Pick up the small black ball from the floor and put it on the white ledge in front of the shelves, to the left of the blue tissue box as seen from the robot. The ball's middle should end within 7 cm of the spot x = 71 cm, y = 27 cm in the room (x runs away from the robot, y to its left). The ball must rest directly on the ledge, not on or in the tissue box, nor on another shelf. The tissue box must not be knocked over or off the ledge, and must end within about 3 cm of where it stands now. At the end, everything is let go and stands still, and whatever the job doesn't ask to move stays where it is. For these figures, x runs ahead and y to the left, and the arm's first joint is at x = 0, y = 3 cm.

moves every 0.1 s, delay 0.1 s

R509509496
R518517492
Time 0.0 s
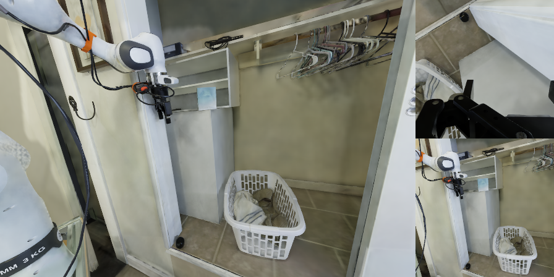C513 R446518412493597522439478577088e376442304

R524529489501496500500
R528537488503492499500
R529542488504489499500
R521531491504491499500
R516532493504489499500
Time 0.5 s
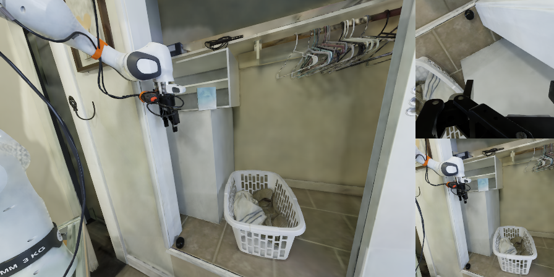C513 R454529408492597523435478572088e379441306

R512534495505488499500
R512539495506486499500
R509532496505489499500
R508535497505487499500
R506536499506485499500
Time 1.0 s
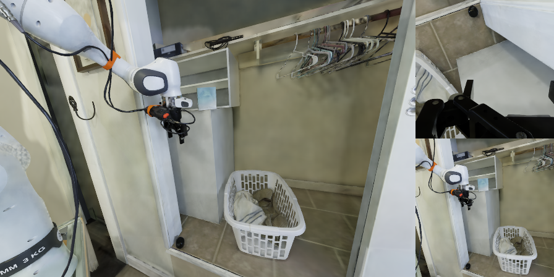C513 R458543406489596525425475562088e384441310

R505540500507483499500
R504545500507482499500
R503547500507481498500
R503543501507482498500
R502543502507481498500
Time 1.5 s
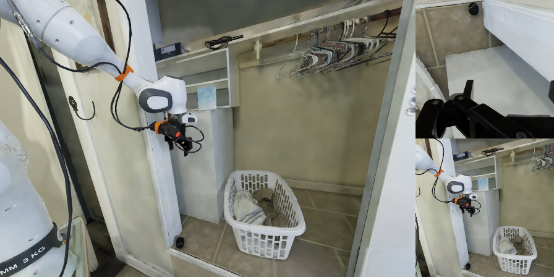C513 R459559404484594529414472543088e390442316

R501543502508480498500
R502537503507483498500
R502539502507482497500
R501541503507481497500
R501535503507483497500
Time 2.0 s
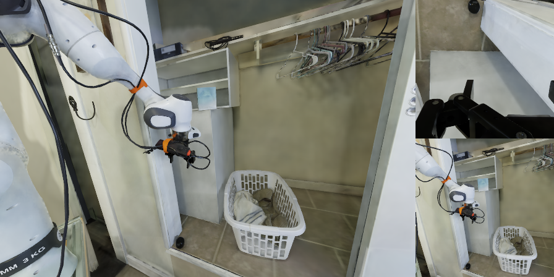C513 R458574404477592532407470520088e398444324

R501539503507482498500
R502541504507480497500
R504534506506483497500
R505538507507482497500
R504540508508481498500
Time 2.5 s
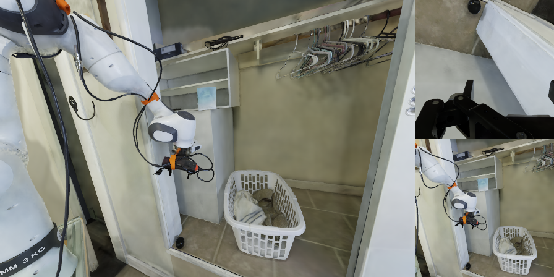C513 R456589403471590532404471497088e405448333

R504535508507483498500
R504539507507483498500
R504541507508481498500
R504536508508483498500
R504540508508483498500
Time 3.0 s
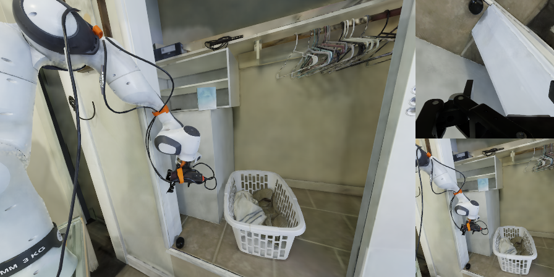C513 R454604403465588531408473473088e414455343

R503542509508482498500
R504539509508484498500
R503542509508484498500
R503545509508483498500
R503544509508484498500
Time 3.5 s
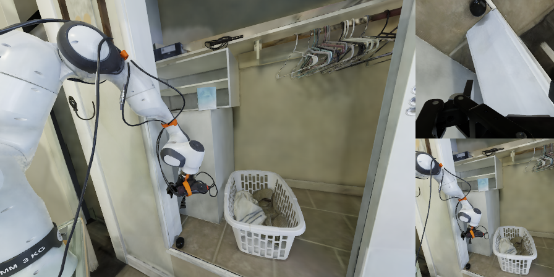C513 R452618404459587528416476452088e422464350

R503546509508484498500
R503548510508484498500
R503550510508484499500
R505537509507488499500
R505539509506489499500
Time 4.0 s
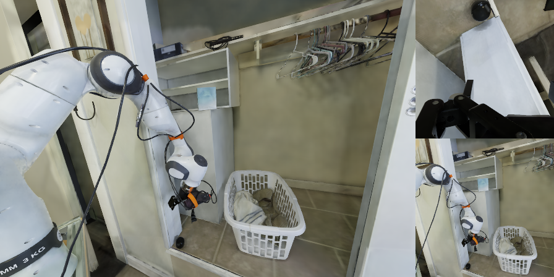C513 R449635404454585525427480434088e431476356

R505540508507488498500
R504545508507487498500
R504537507506489498500
R504540506505491499500
R505542507504492499500
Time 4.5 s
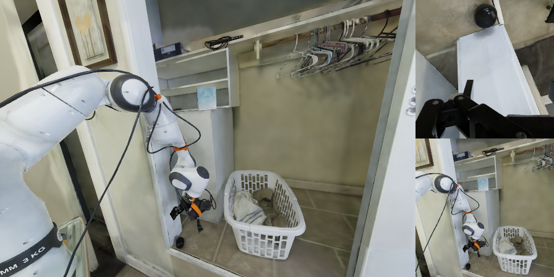C513 R448648405452584523436484425088e437487360

R505546507504493499500
R505538507504494499500
R505541506504496499500e520541495
R506543506503498499500e521543492
R507545507503499499500
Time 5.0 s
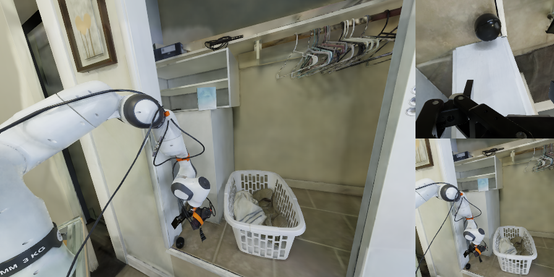C513 R446664405450584521442486420088e441502363

R507538507503500499500
R508535507
R508531507503499499500
R509527507503499499500
R509523507503499499500e511527489
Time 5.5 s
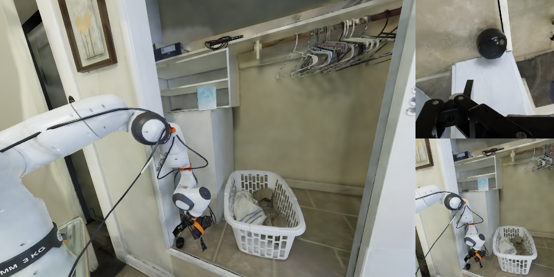C513 R446677405450584521442486420088e445514362

R509520506503499499500e512524488
R508516506
R508513505
R508512506
R507511506
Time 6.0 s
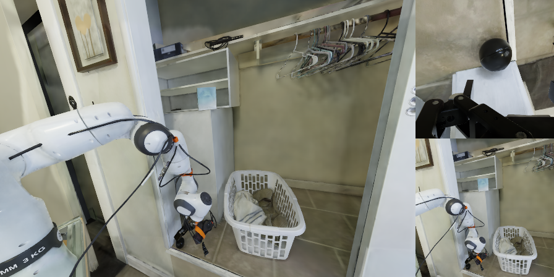C513 R447683405450584521443487419088e447521360

R506511506
R506508505
R506506505e507509491
R506503505e507506491
R506501505
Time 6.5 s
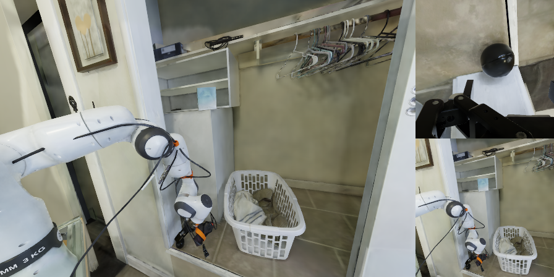C513 R447686405450584521444487418088e447524360

R506500505
R506500504
R505500504
R503501502
hold
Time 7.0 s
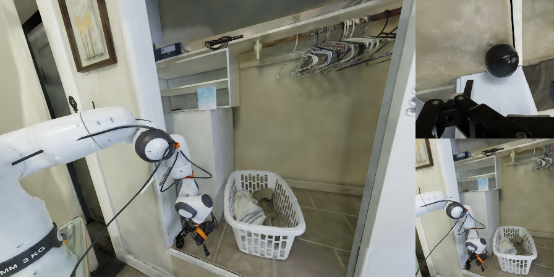C513 R448686406451584522443488419088e448524358

hold
hold
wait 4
R496509501
R492520503
R486531505
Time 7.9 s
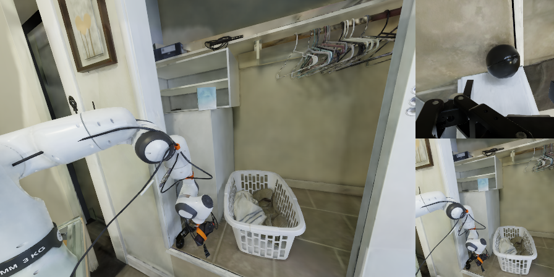C513 R448687406451584523443488419088e449525358

R483538506
R486534506
R488531507
R491526507
R493522507
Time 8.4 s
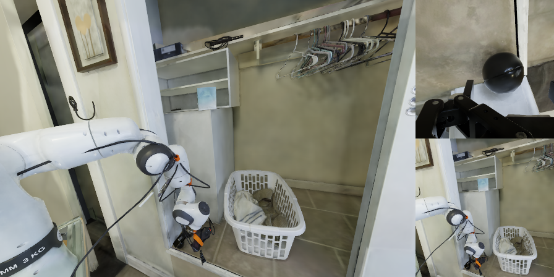C513 R442698408450583523442488419088e447535359

R494519506
R495516506
R496512504
R496511504
R496510504
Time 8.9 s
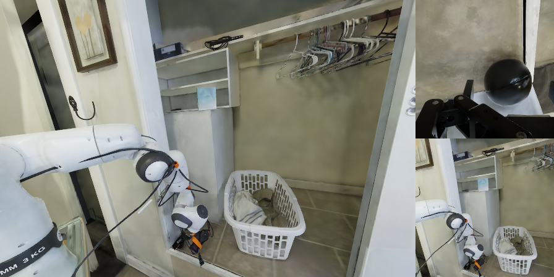C513 R440703409450583524442488419088e445541359

R495511503
R495511503
R496509502
R497507502
R499505502499499499460
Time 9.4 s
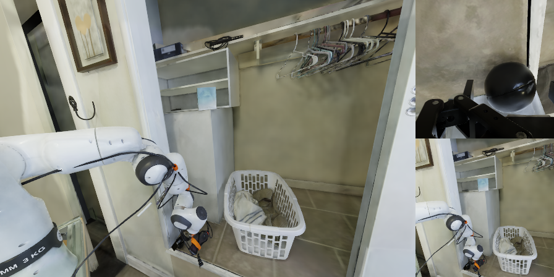C513 R438705410450583524442488419088e444544360

R499503501499499499460
R499502501499499499460
R499502500499499499460
R499502500499499500460
R499502499499499500460
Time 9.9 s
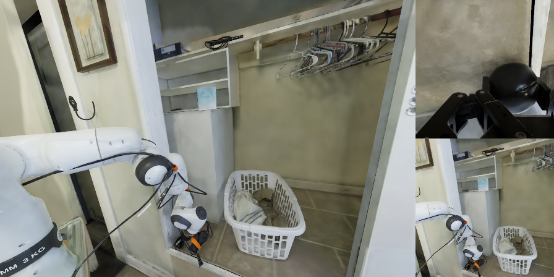C513 R438706411451584524442489419052e443544360

R500502498499499500460
R500502498499500500460
R500501498500500500460
R500501498
hold
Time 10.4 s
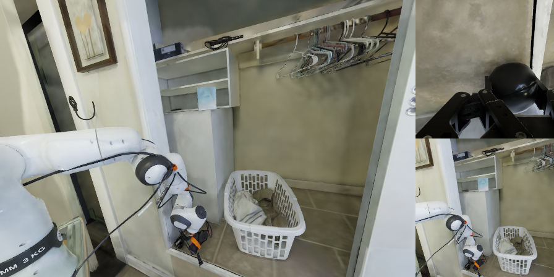C513 R438706411451584523443488419049e443545361

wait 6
R501488499
R502476500
R505453501
R507430502
R509412504
R505424503
R501419501
R497417500
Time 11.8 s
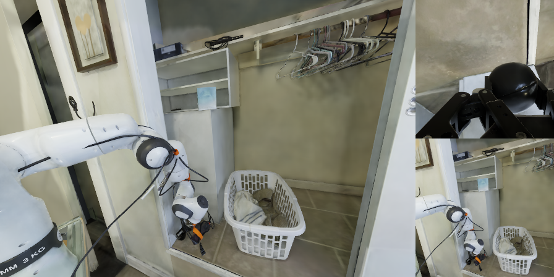C513 R443690413452585523443489419049e446529361

R497410501
R495426501e501432487
R496421502500501503490e498429484
R496418501500500503490
R498411501499500503490
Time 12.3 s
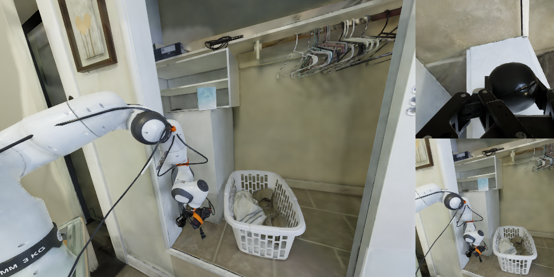C513 R445669415452585524442490419049e446509360

R497427499
R497424500
R497421499
R498415500
R501408501499499502490
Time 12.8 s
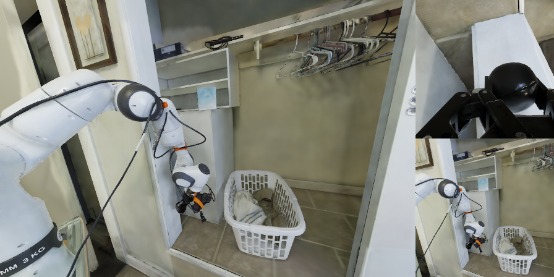C513 R448649418451584524442489419049e442492357

R499427497e477445477
R499427496
R498426496
R499419499
R500412502
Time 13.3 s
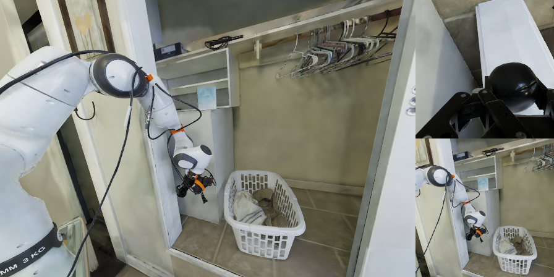C513 R451622421449582525442489419049e435475350

R501408503
R500408502500501501490
R500409502502503501490
R501411502506508503490
R501413504510511504490
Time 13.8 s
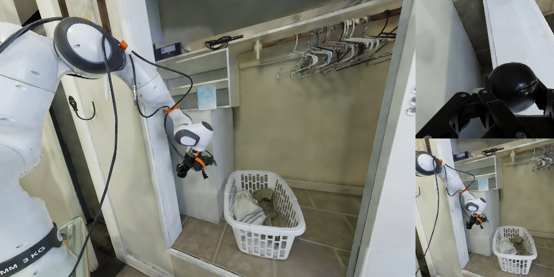C513 R454593426449581527441490420049e425461343

R499413506513515506490
R497414507515517507490
R496417508517517506490
R494420508518517506490
R493423507518517505490
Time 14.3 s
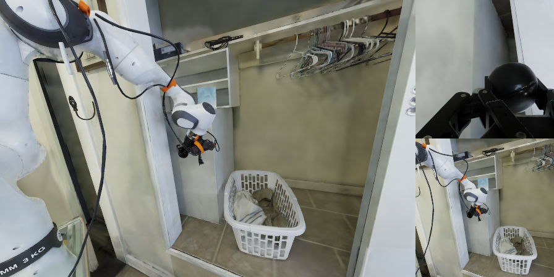C513 R459564432450570551426498432049e415452333

R493425507518517505490
R493426507518517505490
R492427507518517505490
R492427507518518505490
R492427507518518505490
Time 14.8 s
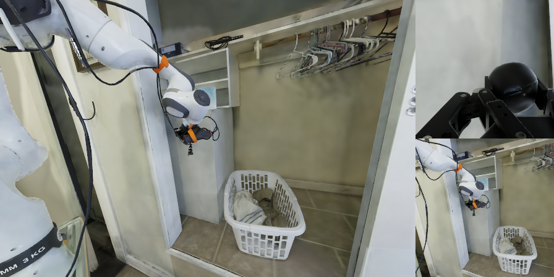C513 R462538439460551577412504452049e404446326

R492424508517517504490
R492423509517517504490
R490422511515516504490
R489423513513516504490
R487424515509513503490
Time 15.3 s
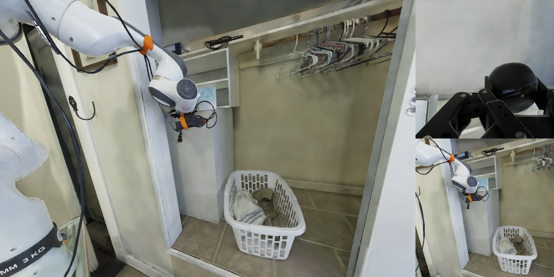C513 R464509445476527593404506473049e391442320

R485425517505510503490
R486446512502506502490
R489467507501504501490
R493486502500503501490
R496497500
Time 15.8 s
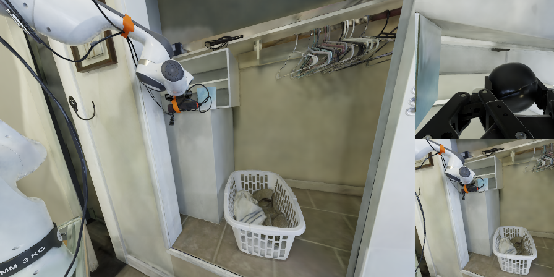C513 R461488450483520597402506481049e382441316

R496500500
R495500500
R495500500
R495499500
R495499498
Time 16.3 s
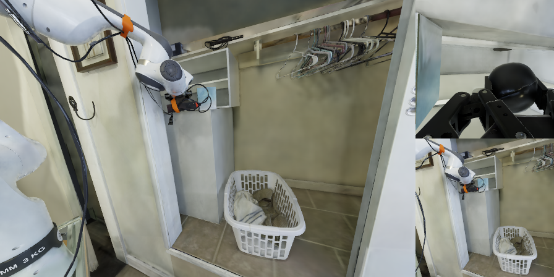C513 R461488450484520597402505483049e382441316

R497498497
R498499497
R499499498
hold
hold
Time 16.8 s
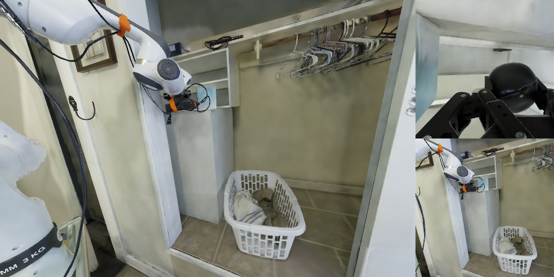C513 R460488450485520597401505484049e380441316

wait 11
R501501513500500501490
R500502524500500502490
R500503539500501505490
R499504550499501507490
R500504546500501506490
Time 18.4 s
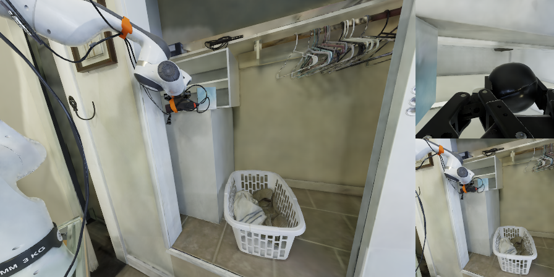C513 R459488453485520597401503484049e381441317

R501505548500501506490
R503506550500501506490
R503505543500501505490
R502507543500500504490
R502508541
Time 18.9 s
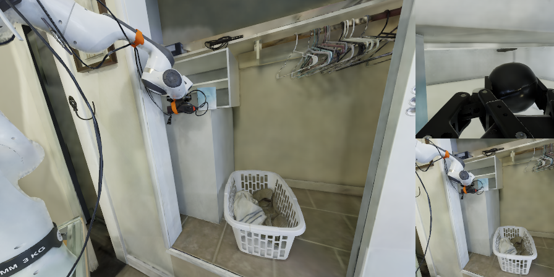C513 R458490467485520597401496486049e390442323

R502509539
R502507533
R502509527
R503510521
R502511518
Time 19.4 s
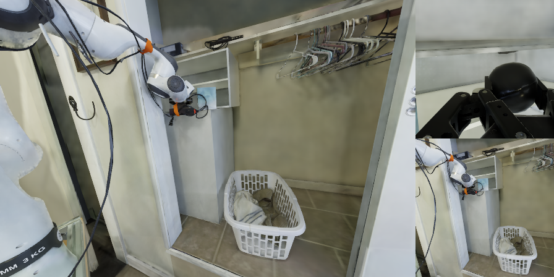C513 R458494478485520597401492486049e397445330

R501510516
R501507513
R500507511
R500508509
R500507508
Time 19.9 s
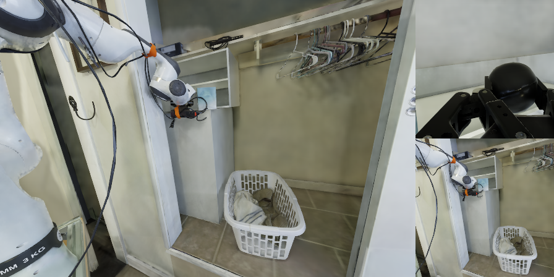C513 R458497481485520597401491486049e400446332

R499507508
R499508507
R499506507
R499504507
R498503506
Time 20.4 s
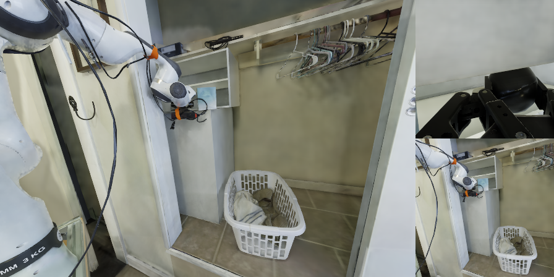C513 R459499481485519597401491486049e401446332

R498502506
R498502506
R498502506
R499502506
R500501505
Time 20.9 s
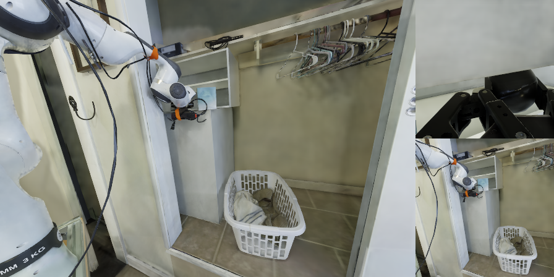C513 R458500482485519597401492486049e401446333

R501501503
hold
hold
hold
R500500499500501500529
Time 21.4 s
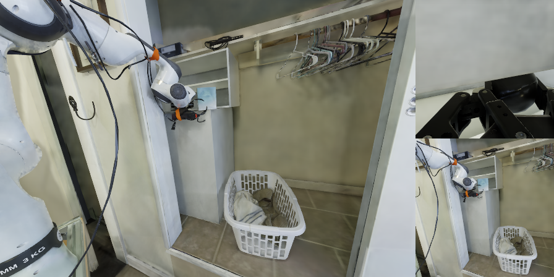C513 R458500483485519597401494486049e402447333

R500500499500501500529
R500500499500500500529
R499499499500500500522
R499499499500500500512
hold
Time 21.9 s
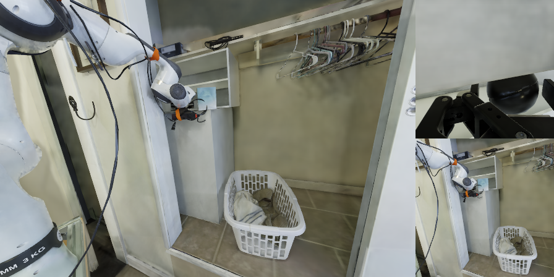C513 R459500483485519597401494486077e402447333

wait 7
R499496495
R500492491
R501486482
R503481474
R504474459
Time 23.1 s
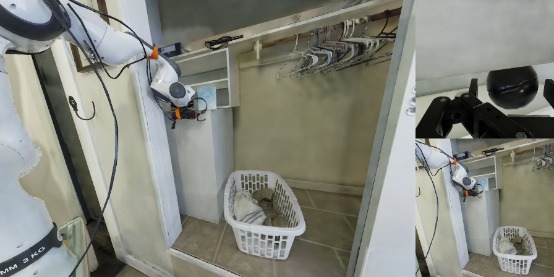C513 R459498483486519597401495487079e401447333

R503469446
R501466437498498502500
R499466432498498502500
R496468430497498502500
R494471430497498502500
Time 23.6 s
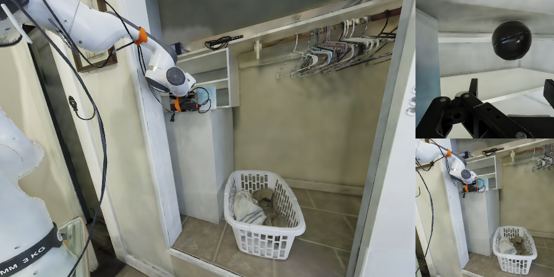C513 R463486469487517598401496488079e392443325

R492483448497498503500
R491494465497498503500
R491504481496498503500
R492509489496498503500
R495508492497498503500
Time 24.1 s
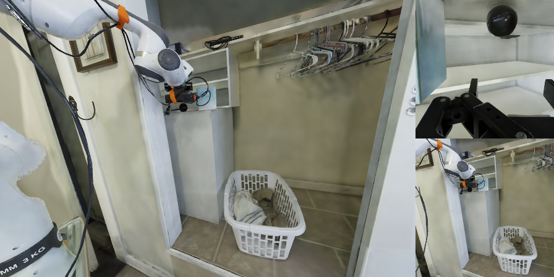C513 R463477454488517598401496488079e381441316

R495507493497498502500
R497504493498498502500
R498501494
R499499496
R500499498
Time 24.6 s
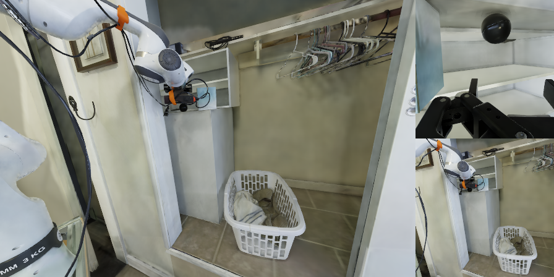C513 R462479452485519597401493486079e380441316

R500499500
hold
hold
hold
hold
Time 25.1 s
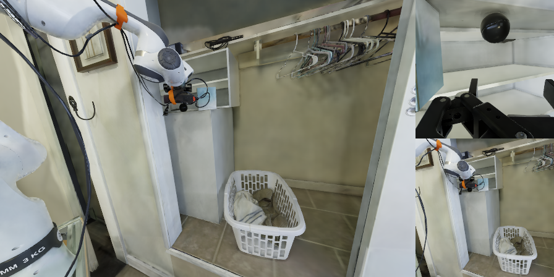C513 R461478451485519597401493486079e380441316

hold
hold
hold
hold
hold
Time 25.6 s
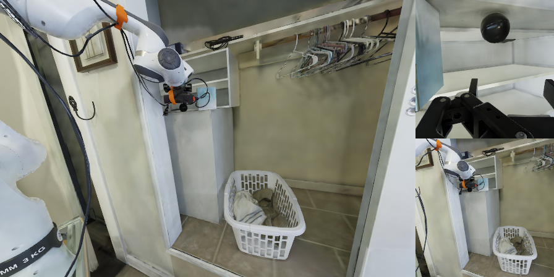C513 R461478451485519597401493486079e380441316

hold
hold
hold
hold
hold
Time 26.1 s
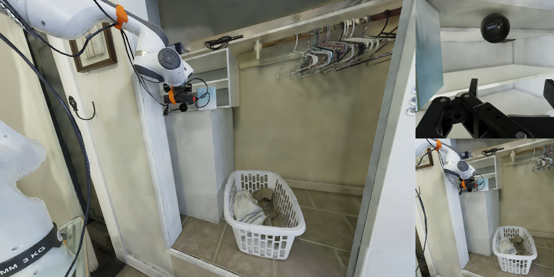C513 R461478451485519597401493486079e380441316

done
